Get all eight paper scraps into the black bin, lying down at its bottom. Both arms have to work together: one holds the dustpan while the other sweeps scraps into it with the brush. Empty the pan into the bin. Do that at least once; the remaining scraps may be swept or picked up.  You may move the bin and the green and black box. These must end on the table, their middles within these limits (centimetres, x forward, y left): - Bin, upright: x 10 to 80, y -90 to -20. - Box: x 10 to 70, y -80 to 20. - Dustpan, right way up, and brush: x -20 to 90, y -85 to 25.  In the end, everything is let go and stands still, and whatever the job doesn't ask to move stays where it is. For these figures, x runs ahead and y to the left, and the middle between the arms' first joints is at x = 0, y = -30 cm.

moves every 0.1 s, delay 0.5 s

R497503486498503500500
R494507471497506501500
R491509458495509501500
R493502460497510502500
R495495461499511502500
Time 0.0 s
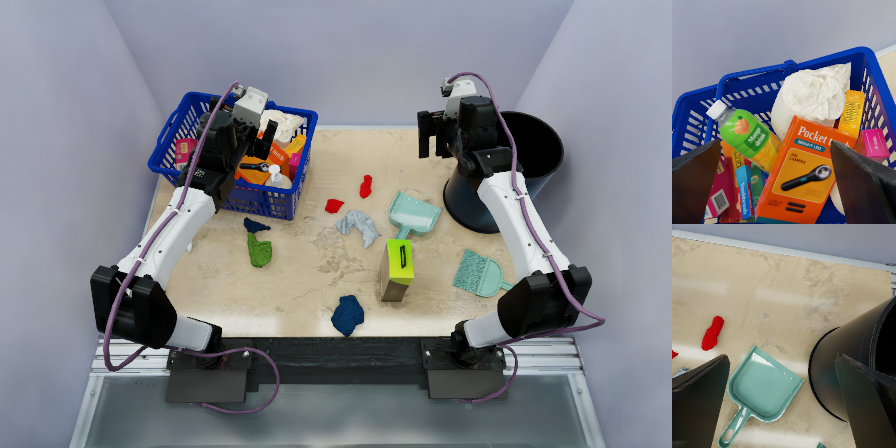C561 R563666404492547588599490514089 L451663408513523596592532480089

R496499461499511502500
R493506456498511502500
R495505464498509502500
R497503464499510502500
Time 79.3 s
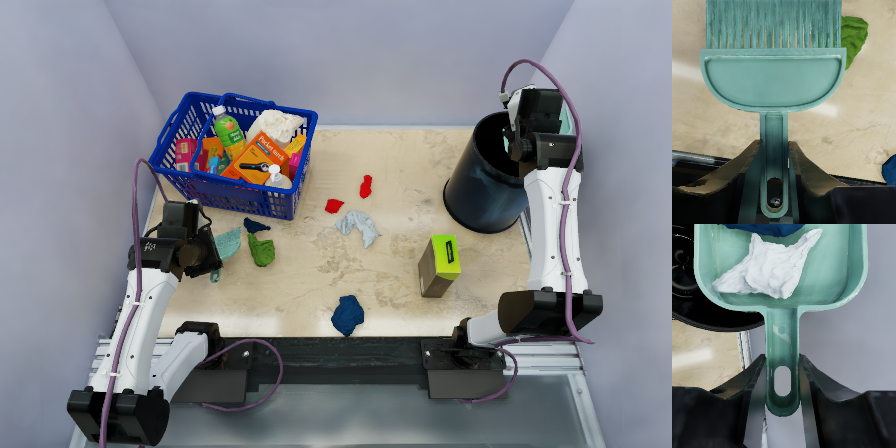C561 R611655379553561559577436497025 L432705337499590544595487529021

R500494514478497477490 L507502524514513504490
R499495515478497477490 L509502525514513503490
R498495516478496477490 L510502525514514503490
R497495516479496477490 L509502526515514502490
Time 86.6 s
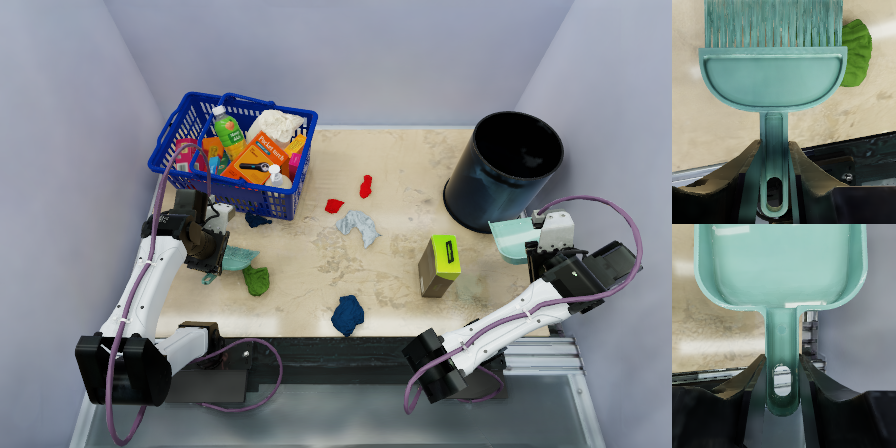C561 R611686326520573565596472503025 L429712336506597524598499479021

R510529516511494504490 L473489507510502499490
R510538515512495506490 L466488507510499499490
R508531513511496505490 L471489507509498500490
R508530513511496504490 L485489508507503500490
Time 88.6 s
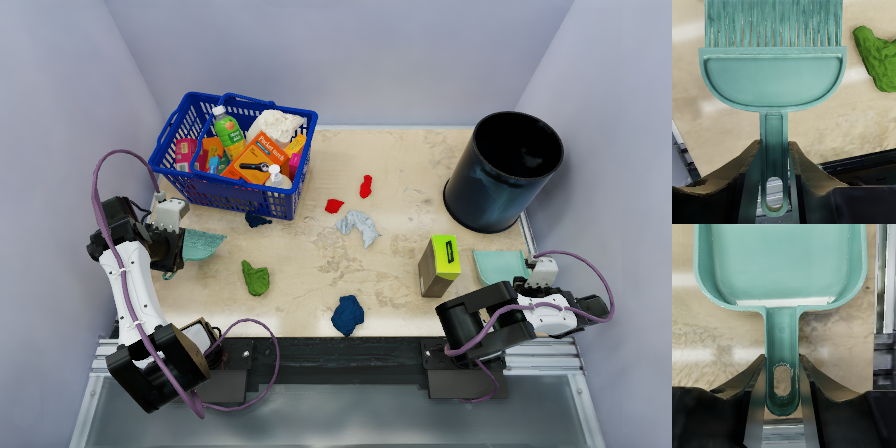C561 R616731326502573568600498499025 L409707339509591542598500479021

R493503506506498502490
R493503506506498502490
R493503506506498502490
R494502505506498502490
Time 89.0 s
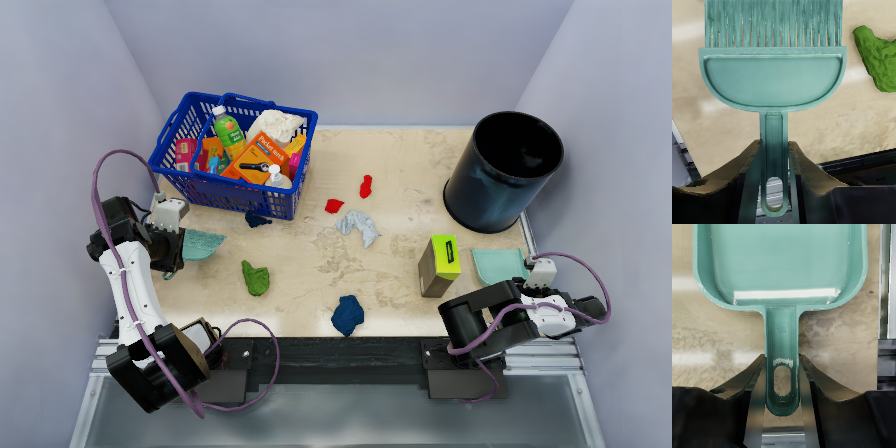C561 R616733326501572570600499499025 L409707339509591541598500479021

R496500504505498502490
R498498504504498500490
R498497504503498500490
R498497503
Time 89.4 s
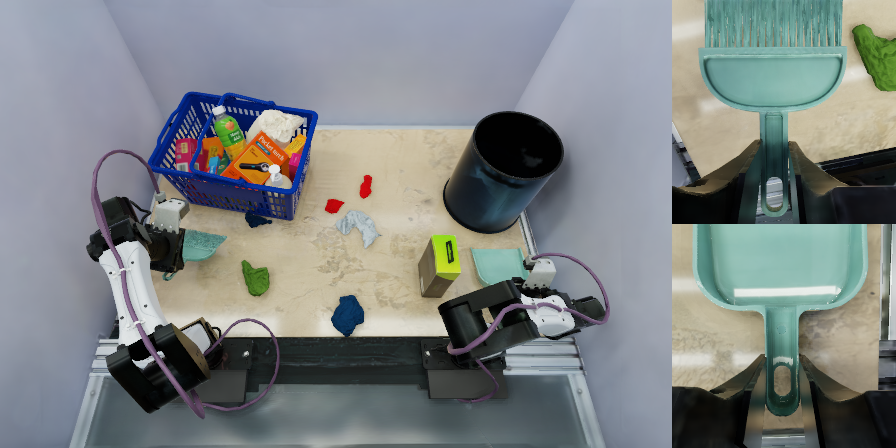C561 R616733327501571570600499500025 L409707339509591541598499479021

R500497502
R500498501
hold
hold
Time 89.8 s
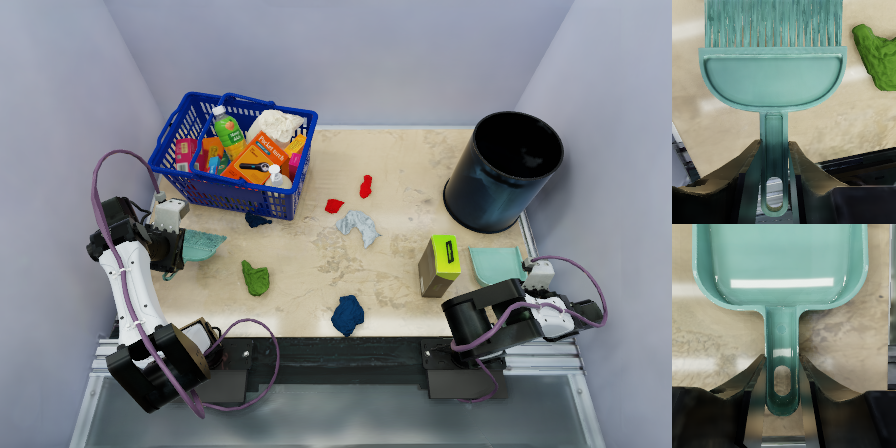C561 R615734327499569573600500501025 L409707339509591541598499479021

hold
hold
R500499500499501501540 L498507514506499501490
R499499500499501501540 L496514528512499502490
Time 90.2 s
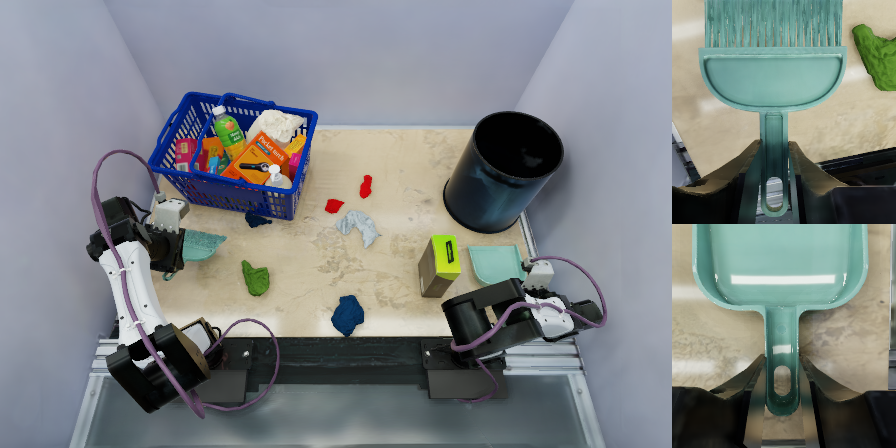C561 R614734328499568574600500502025 L409707339509591541598499479021

R499499500499501501540 L495519537516499503490
R497498498499501502515 L498528540518499501490
R495498497499501503511 L502531543519500501490
R494496497499500504507 L503532546521501500490
R495484496499501504500 L505535544519501500490
R497471496498502504500 L505535542518500500490
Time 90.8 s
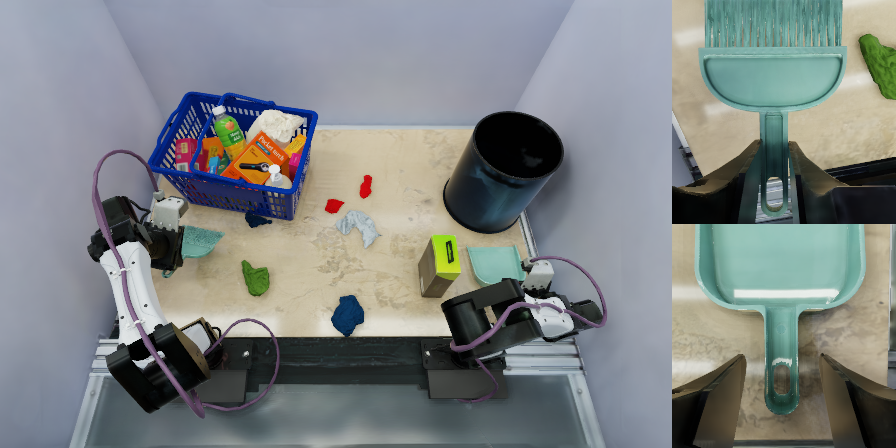C561 R614733328499567574600500502063 L407709342507589545598502480021

R499472496499502502500 L505524534515500500490
R498468503498502503500 L506517527511500500490
R495468508497503505500 L506512523508500500490
R497467511497503505500 L508513517506500499490
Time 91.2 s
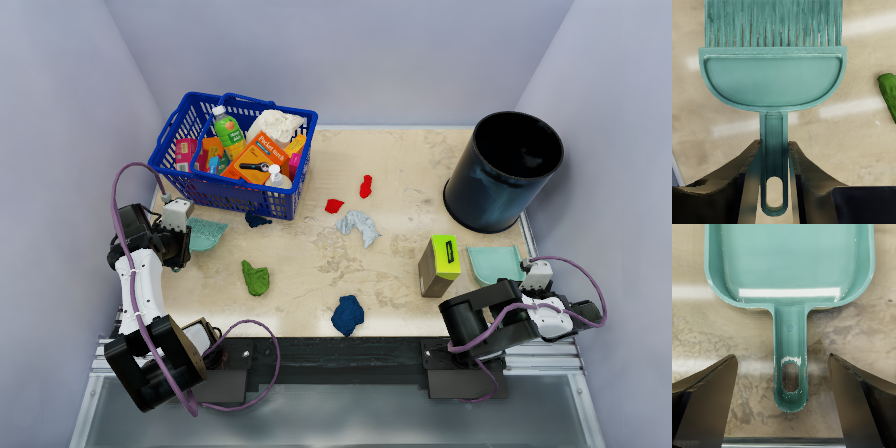C561 R612733327497568573600503502076 L407719350506583556598505481021

R497468519496503503500 L509517511502500499490
R496474524495505503500 L508516507
R495476529494505503500 L507515508501499499490
R502481522495507501500 L505512505
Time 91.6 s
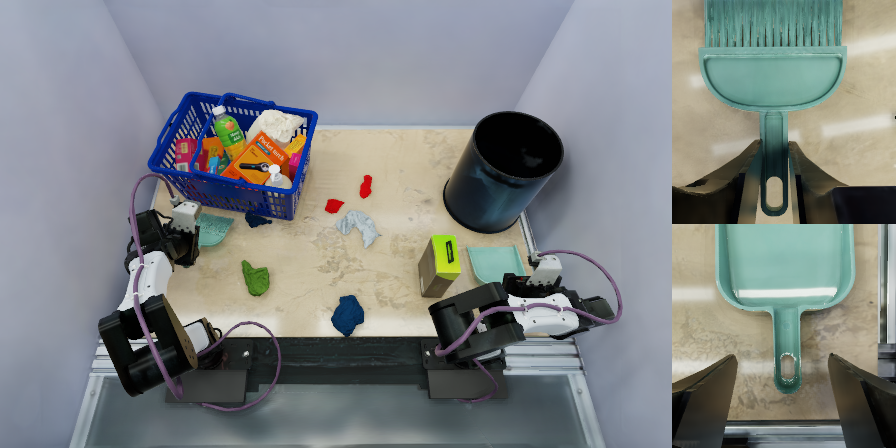C561 R613724327498568574600503500076 L408728358507578563598507481021

R507480525496509499500 L506511501
R506480529497509498500 L508509498500497501490
R502477536497507497500 L510508496
R506480532499507496500 L508507496500497501490
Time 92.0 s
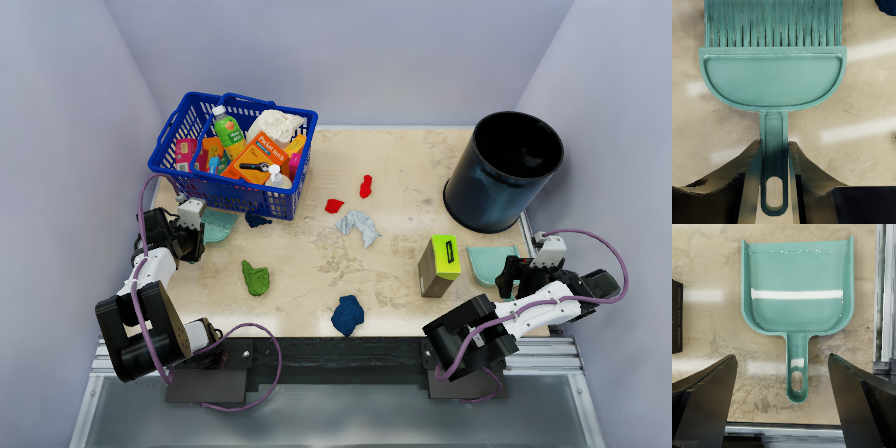C561 R610714335493568573600506504076 L410732361509577564598505480021

R506481532500509495500 L511506495500497501490
R504482534500510495500 L514504494501496501490
R499479540500509494500 L520503493501496501490
R503478536502509494500 L515503493501496501490
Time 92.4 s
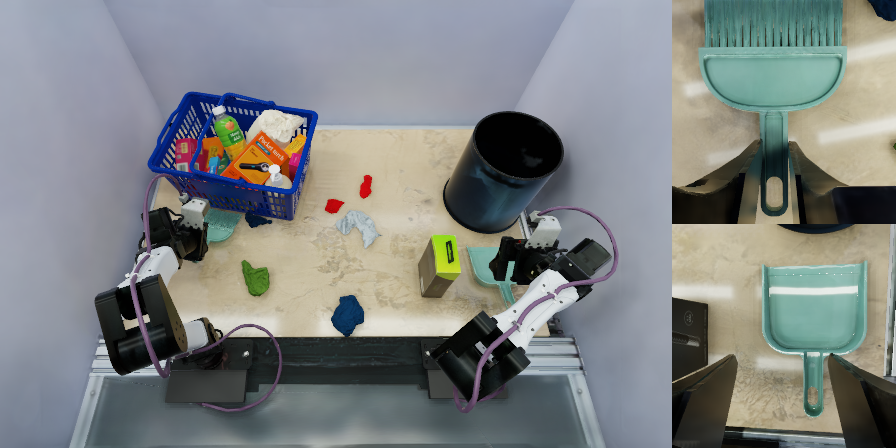C561 R605708343491570571599509504076 L412734362510577563598504480021

R502480536503511493500 L515503494501495502490
R498482536503511493500 L515504493501495502490
R490481541504510493500 L520504492501496502490
R495482537505509493500 L514503493501496501490
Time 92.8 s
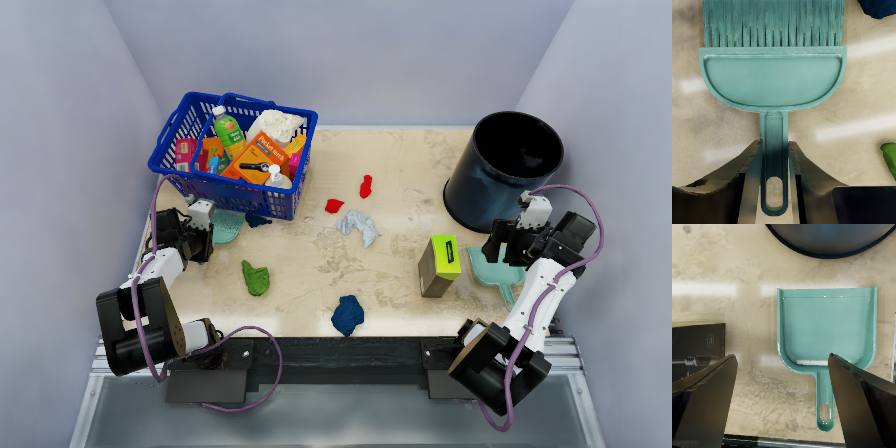C561 R601704351490572569599510504076 L416735362510578562598503480021

R495484536507511494500 L513503494502495501490
R491485536507511494500 L514504493501495501490
R483485540508510494500 L519505491501495501490
R486484538508508494500 L515504493501496501490
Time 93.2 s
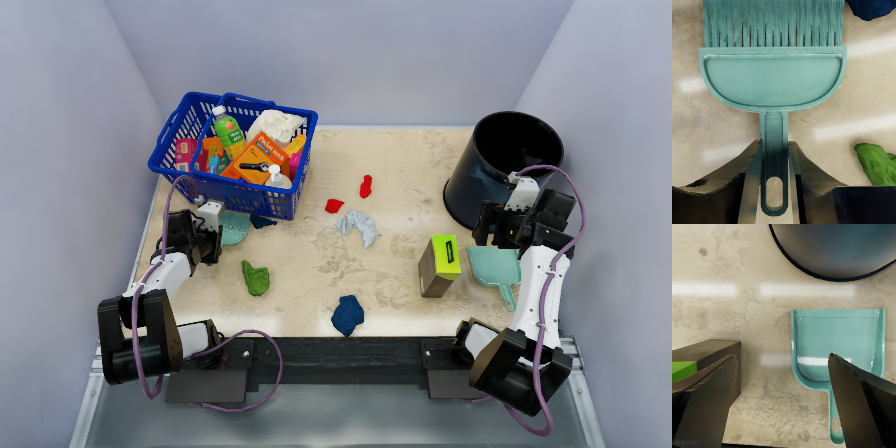C561 R595701359491573568600509503076 L422734360510578562598504480021

R487486538509509494500 L513504493501495501490
R486488539509510495500 L513505493501494501490
R479490542510509495500 L517505491501495501490
R481489538510507496500 L513505492501495501490
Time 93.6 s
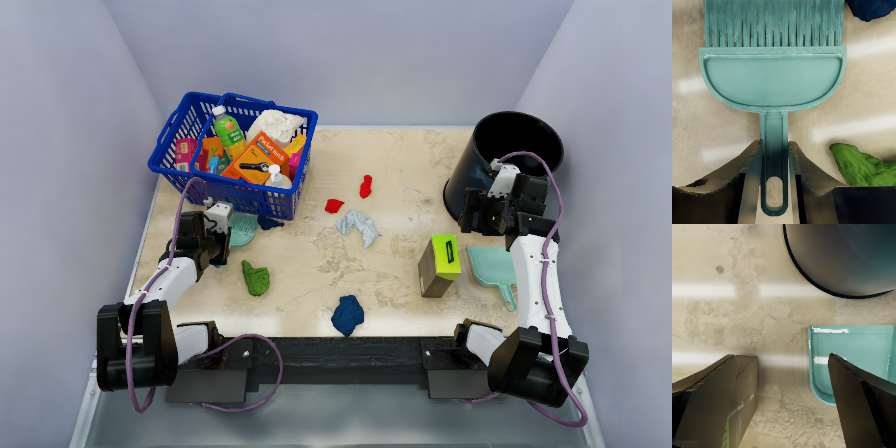C561 R587700366493574567600507502076 L428734359510578562598504480021

R483490538510508496500 L512504492502494501490
R482491540511509496500 L512505492502494502490
R475493543511507497500 L516505491501495502490
R479494538510507497500 L512504493501495501490
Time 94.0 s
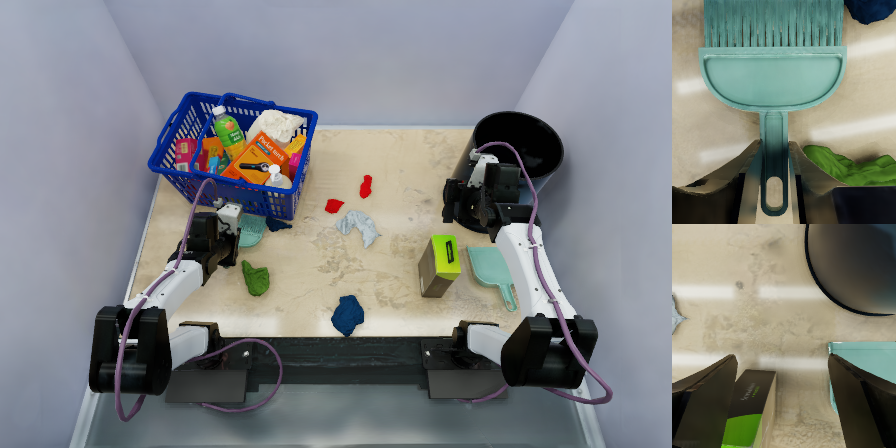C561 R577700373494574567600506503076 L434734359510578562598504480021

R480494539510508498500 L511504493502494501490
R479494541511508498500 L511504493501494501490
R473497544512507498500 L516504493501495501490
R478496538511507498500 L511504494501495501490
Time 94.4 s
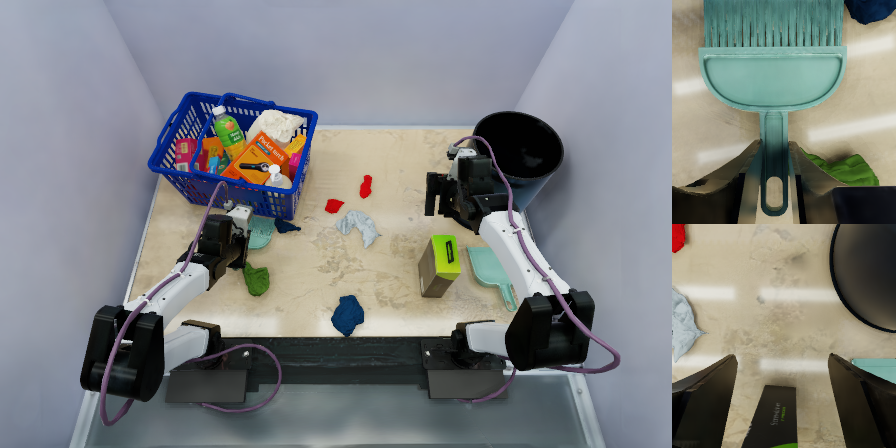C561 R568702379494574567600504504076 L440734357510577562598504480021

R478497538511507498500 L511504495501494502490
R477496540512508498500 L512503496502494502490
R472498545512507498500 L516502496502495502490
R477498538511507499500 L512500498502495501490
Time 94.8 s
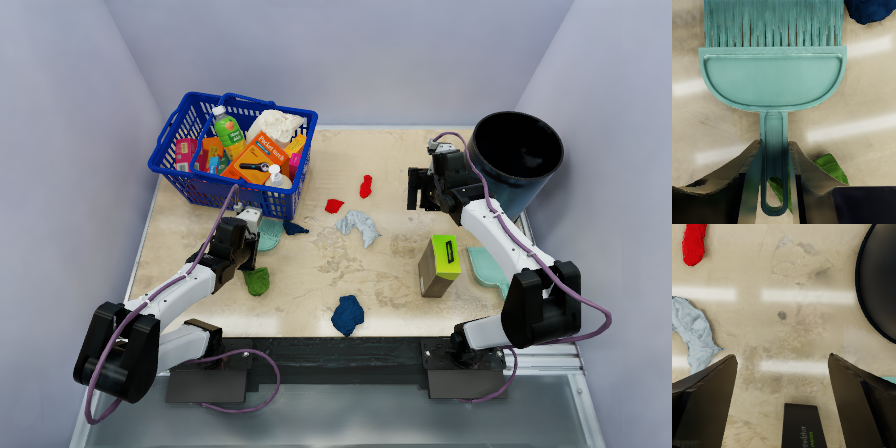C561 R559706385495574567600503504076 L446734356511577563598503479021

R478499537511507499500 L512498500503495501490
R477498538512507499500 L514497500503495501490
R470499543512507499500 L518498498503496501490
R475498537511506499500 L514498499502496501490
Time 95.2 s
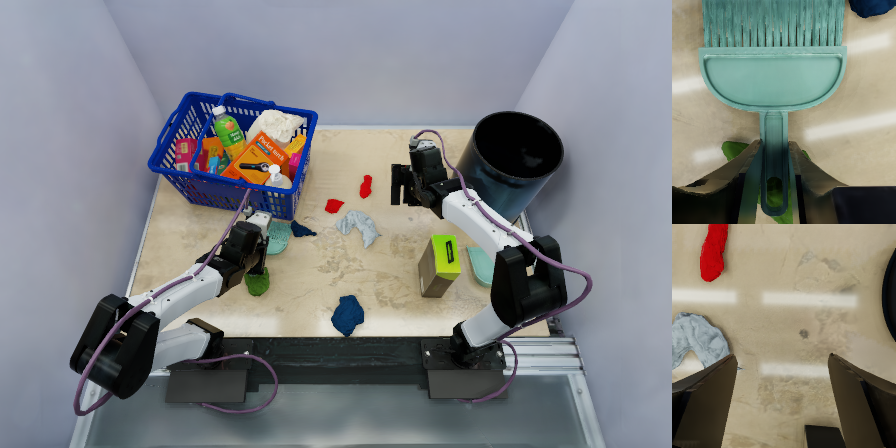C561 R550710392495574567600502505076 L452735353510578562598504479021

R476501536511506500500 L508497497501496502490
R478502537512507500500 L503497495500497503490
R472504542513506500500 L503497492499498503490
R477502536512506500500 L501499493500498503490
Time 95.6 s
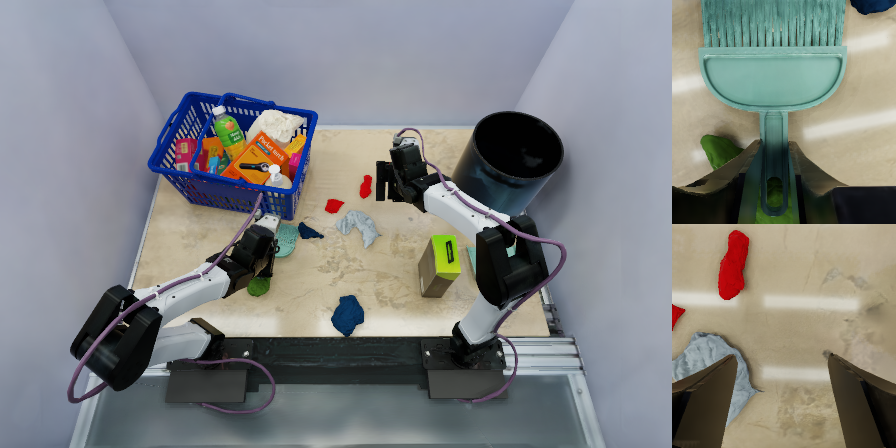C561 R542715398496573568600502505076 L457736352510578561598504479021

R483509532510506499500 L493491490499498503490
R489514531510506499500 L485483487498498502490
R490521534509506499500 L480476484497499502490
R493515528509506499500 L477469482498501499490
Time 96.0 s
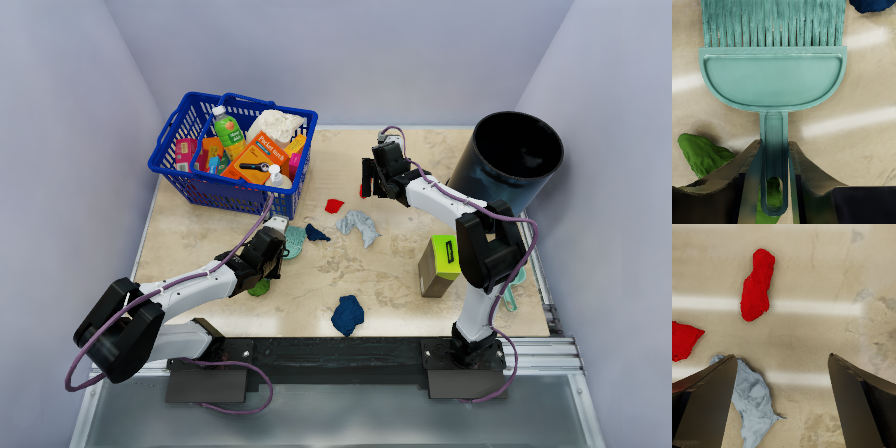C561 R533720404495572569600502505076 L461735350511579560597504478021

R495503522509505499500 L473467481499503499490
R497488519511505500500 L475473482499504500490
R497481519512505501500 L469479485503506499490
R498482518511505500500 L463486488506507499490
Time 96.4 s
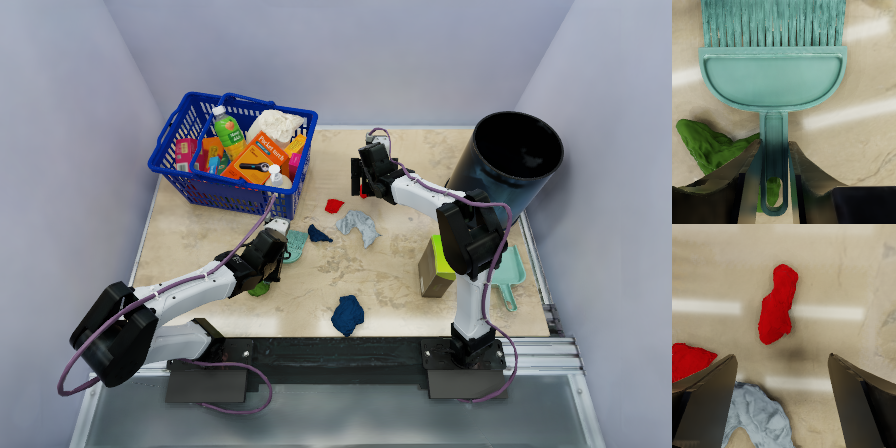C561 R528727410495572569600501506076 L461733347510581558597504477021

R498483517510505500500 L463492491506506499490
R499485515509505500500 L462500495507505501490
R500488512507504500500 L465509499506506502490
R502494507504503499500 L461514503506504502490
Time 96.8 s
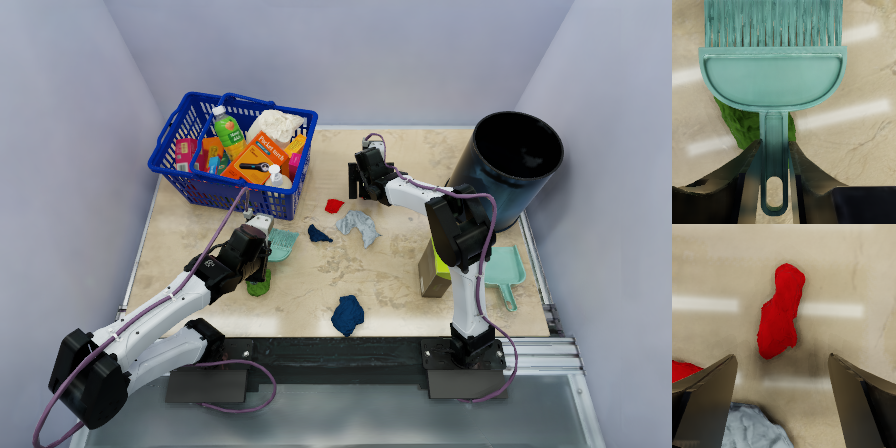C561 R527734412496573568600500505076 L454722343514580559597500477021

R502499502 L474511503506505501490
L477508507508506501490
R500502499 L477507510510506502490
R500503498 L467508513512502502490
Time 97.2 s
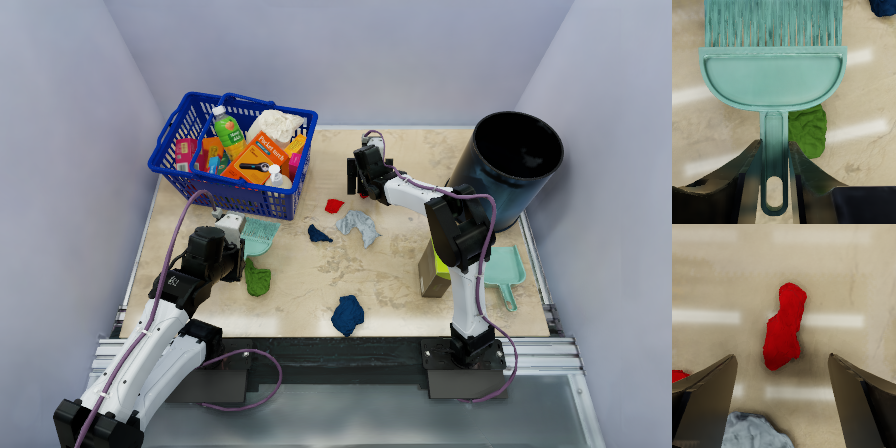C561 R526731415497568573600501503076 L442715343516572567598498479021

R500502498 L470506513511502503490
R500503498 L473506512511504503490
R500503498 L471509512510504503490
R500503498 L465513510510501503490
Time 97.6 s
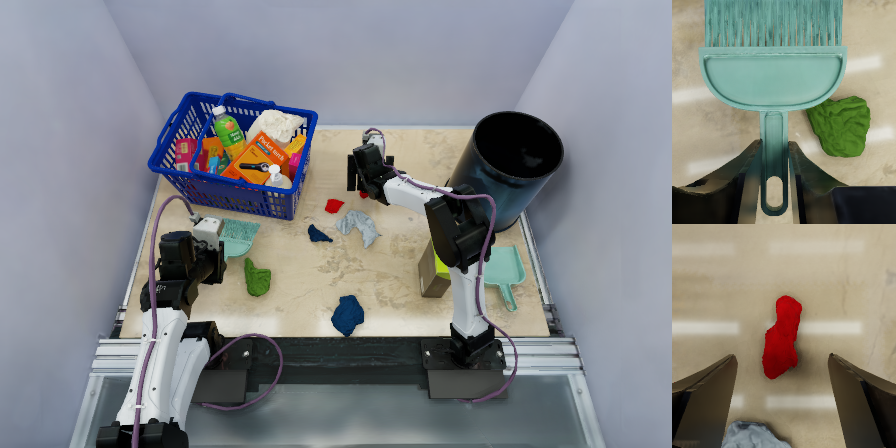C561 R526729416500566576600500501076 L430717343513570570599499483021

R500502498 L470511509509501504490
R500503498 L472513508508502504490
R500503498 L471514507508502505490
R500502498 L465519504507499504490
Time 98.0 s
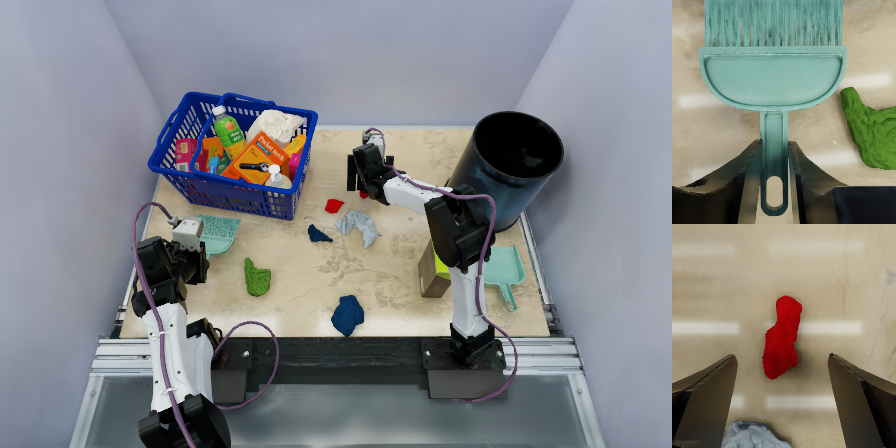C561 R526729416500565576600500501076 L418719345507566575599501490021

R500503498 L470519502506499504490
R500503498 L479520503506500504490
R500502498 L486520505506502504490
R500502499 L488520504505501504490
